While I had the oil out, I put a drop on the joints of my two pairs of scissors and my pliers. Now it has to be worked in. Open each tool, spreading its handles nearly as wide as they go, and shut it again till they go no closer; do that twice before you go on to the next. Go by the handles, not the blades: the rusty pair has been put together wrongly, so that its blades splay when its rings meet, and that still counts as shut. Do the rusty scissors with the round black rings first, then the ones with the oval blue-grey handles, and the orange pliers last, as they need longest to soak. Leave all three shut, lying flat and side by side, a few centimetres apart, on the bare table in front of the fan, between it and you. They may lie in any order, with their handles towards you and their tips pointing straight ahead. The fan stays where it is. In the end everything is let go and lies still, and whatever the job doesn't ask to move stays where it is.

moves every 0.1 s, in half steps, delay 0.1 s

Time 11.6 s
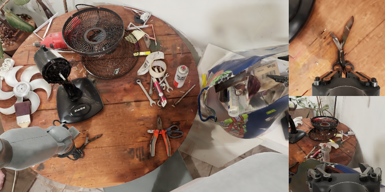C568 R617680351435558550559496581090e650660227 L424769283501600502579501439009e410611259

L500502494498500499492
L500500494500500500492
L500500494
L500500494e507496506
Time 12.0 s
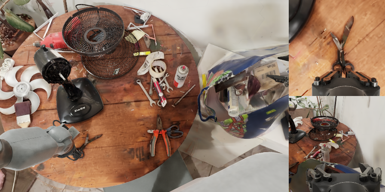C568 R617680351435558550559496581090e650660227 L424769283501600502579501439009e410610259

Le508498507
hold
hold
hold
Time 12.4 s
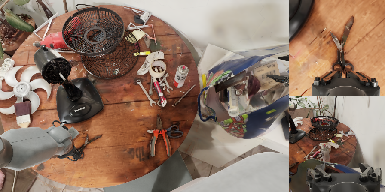C568 R617680351435558550559496581090e650660227 L424769282501600502579501439009e411610259

L502500501498500499540
L502502501498500499540
L501504504500500500540
L503504505500500500540
L504506507500500500540
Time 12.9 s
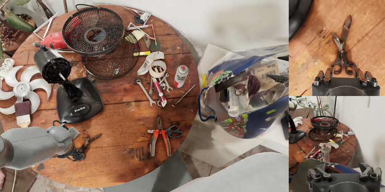C568 R617680351435558550559496581090e650660227 L424770282501600501579500439061e411611260

L505508510500500500528
L505506506500500500513
L503504505
L503504505
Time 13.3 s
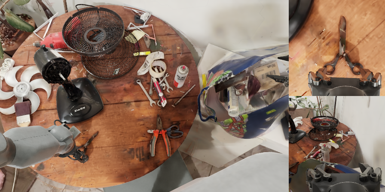C568 R617680351435558550559496581090e650660227 L425770283501600501579500439086e412611260

L503502505
L503500505
L503500505
L503500505
L503500505
L503500505
L503500505
L503500505
L503500505
L503500505
L503500505
L503500505
L503500505
L503500505
L503500505
L501494502502500501460
L501488502502500501460
L498492499500500500460
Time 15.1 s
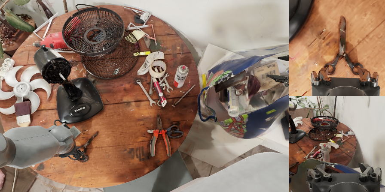C568 R617680351435558550559496581090e650660227 L425770283500600501579501439057e412611260

L495500496500500500460
L495504494500500500460
L497504495500500500469
L499504498500500500486
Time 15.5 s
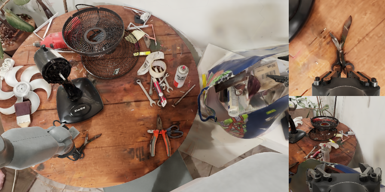C568 R617680351435558550559496581090e650660227 L424770283500600502579501439010e411610260

L501504498498500499491
L501502498498500499491
L501500498500500500491
L501498498
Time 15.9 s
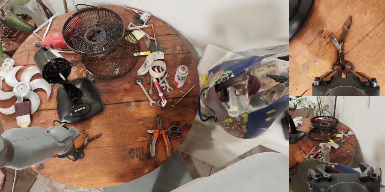C568 R617680351435558550559496581090e650660227 L424770283500600502579501439010e411610260

hold
L500490500
L498482501
L498476501
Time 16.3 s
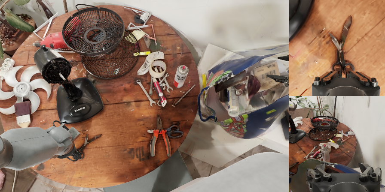C568 R617680351435558550559496581090e650660227 L424768282500600502579501439010e411609259

L500474500
L502484501
L500494500
hold
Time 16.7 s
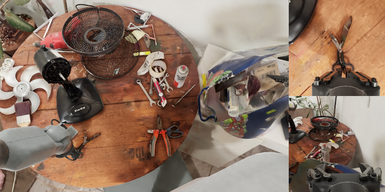C568 R617680351435558550559496581090e650660227 L424765282500600502579501439010e411606258

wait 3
L504500499500492500491
L511500497500484500491
L520500497500474500491
L525502495501468498491
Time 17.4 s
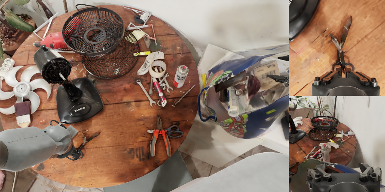C568 R617680351435558550559496581090e650660227 L426764282500600501586501449008e410606257

L525502493501466498493
L526502491498466499493e501504502
L527500493500466500493e505502506
L525500495500466500493
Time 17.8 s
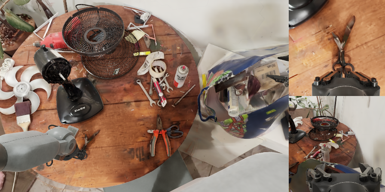C568 R617680351435558550559496581090e650660227 L431764281500600501596501473008e408608256

L526502491501466498493
L526502495500466500493
L528502492500466500494
L528502496501466498494
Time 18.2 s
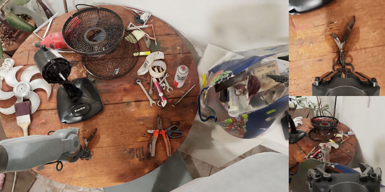C568 R617680351435558550559496581090e650660227 L435765279499600501600501499008e407609255

L526502491501466498494
L525500495500466500494
L523502492500470500494
L518504497500474500494e473528477
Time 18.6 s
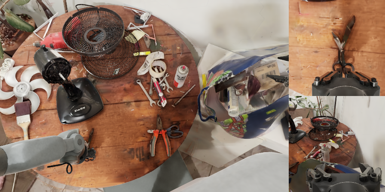C568 R617680351435558550559496581090e650660227 L440765278499600501597500524008e405612253

L514510496500482500494e472536475
L513514500501492498494
L509512498
L502510501
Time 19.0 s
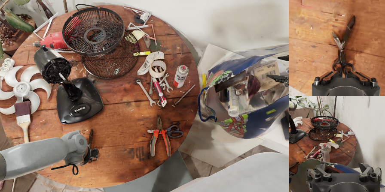C568 R617680351435558550559496581090e650660227 L442767277499600501595500531008e401617250

L501510502e484526485
L501512504e480530482
L501514502
L501512502
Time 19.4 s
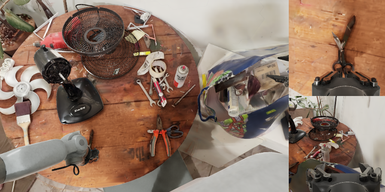C568 R617680351435558550559496581090e650660227 L442769277499600501595500531008e400620248

L502508501
L500506500e493512494
L500506500e493512494
L500506500
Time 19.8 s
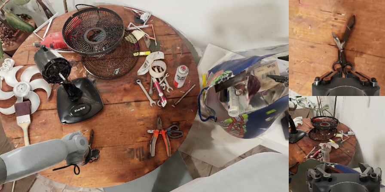C568 R617680351435558550559496581090e650660227 L442769277499600501595500531008e399621248

L500506500
L500506500
L500506500
L500506500
L500506500
L500506500
L500506500
L500506500
L500506500
L500504500500498500514
L500502500500498500509
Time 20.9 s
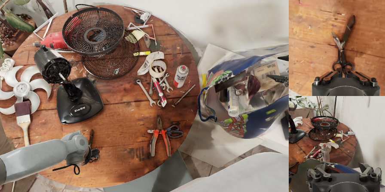C568 R617680351435558550559496581090e650660227 L442769277499600501595500531009e398621246

L496476499500498500506
L493452496e479478458
L474452482e467478436
L460464467
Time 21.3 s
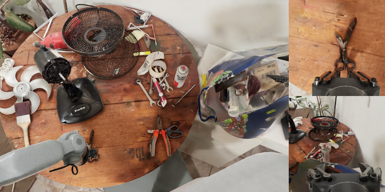C568 R617680351435558550559496581090e650660227 L439762275500600501595500532016e396618240

L451474460
L455476462
L458478465
L463480470
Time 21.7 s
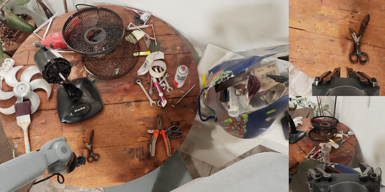C568 R617680351435558550559496581090e650660227 L429757267499600501595500532016e391614228

L469484476
L478488483
L485492487
L486492490
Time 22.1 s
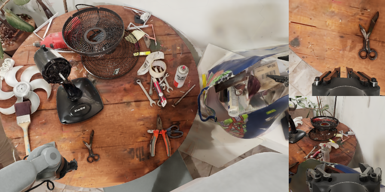C568 R617680351435558550559496581090e650660227 L424755264499600501595500532016e389611220

L487494488
L490494491e504480499
L492496493e508478507
L489494495
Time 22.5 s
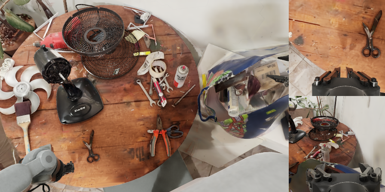C568 R617680351435558550559496581090e650660227 L422754262500600501595500532016e389609217

L490496493
L492496493
L495498494e506484508
Le507486512
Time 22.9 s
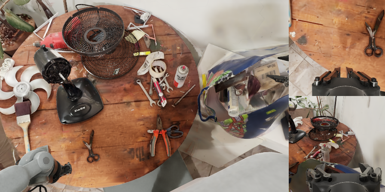C568 R617680351435558550559496581090e650660227 L421753260500600501595500532016e389607217

hold
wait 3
R497498503e501498502
R493492510502500499500e503496505
R483484522506498500500e505490512
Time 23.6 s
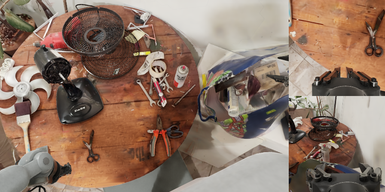C568 R617679352436558551559496580090e650659228 L420753260499600501595500532016e390606218

R471476535508496500500e509484519
R460470544511496499500e511478526
R447464551513496500500e514474531
R435460556515494500500e514470538
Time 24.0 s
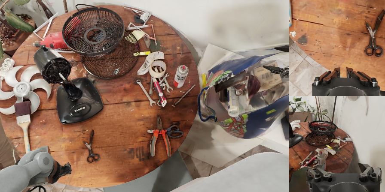C568 R610673361435553555559490580090e652655232 L420753260499600501595500532016e390606218

R425456561516494503500e514466544
R412452566515494505500e514462552
R399452566514494508500e512460558
R387450564514494510500e510460565
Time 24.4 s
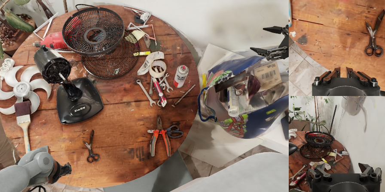C568 R594662375431542559558482580090e654649241 L420753260499600501595500532016e390606218

R381454563511496512500e506460571
R372458560508496515500e502460576
R365466556505498518500e497460580
R362476551500500521500e492464583
